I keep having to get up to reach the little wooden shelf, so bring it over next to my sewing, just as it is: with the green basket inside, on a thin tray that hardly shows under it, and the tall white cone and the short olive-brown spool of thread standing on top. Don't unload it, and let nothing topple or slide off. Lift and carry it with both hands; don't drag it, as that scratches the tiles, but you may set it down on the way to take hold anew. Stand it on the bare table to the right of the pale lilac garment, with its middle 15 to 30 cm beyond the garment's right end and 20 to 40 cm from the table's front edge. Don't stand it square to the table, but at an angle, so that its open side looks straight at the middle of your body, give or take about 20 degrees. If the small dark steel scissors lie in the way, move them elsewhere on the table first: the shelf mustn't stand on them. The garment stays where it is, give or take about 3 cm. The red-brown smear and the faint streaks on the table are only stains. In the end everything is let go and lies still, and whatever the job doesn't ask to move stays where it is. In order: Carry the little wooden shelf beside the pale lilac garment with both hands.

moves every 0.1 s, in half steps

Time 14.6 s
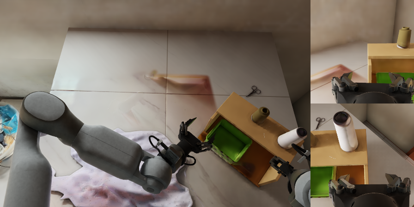C563 R608688283531589532572500430089e618630177 L549692327565532569572500431089e423635311

hold
hold
hold
hold
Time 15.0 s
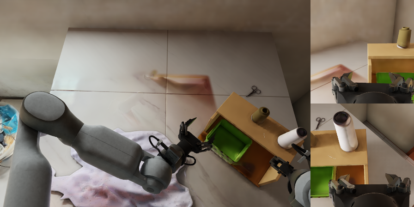C563 R608688283531590532572500430089e618630177 L549692327565532569572500431089e423635311

done
